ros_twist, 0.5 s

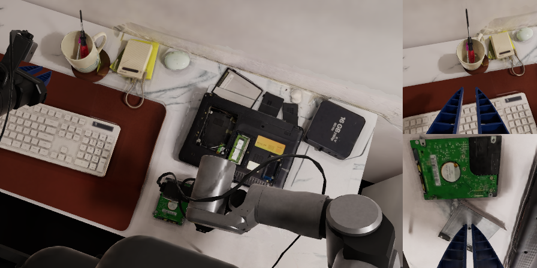R 240 -26 16, 0 0 -100, 100 0 0, 7. L 387 417 169, 61 -9 -79, -15 -99 0, 19. Camera 144 -34 1177, 22 7 -97, 32 -95 0

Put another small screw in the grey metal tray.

right_twist: {linear: {x: 0.008, y: -0.049, z: 0.045}, angular: {x: -0.01, y: -0.01, z: 0.14}}
right_gripper: {position: 0.012}
left_twist: {linear: {x: 0.000, y: 0.000, z: 0.000}, angular: {x: 0.00, y: 0.00, z: 0.00}}
left_gripper: {position: 0.020}
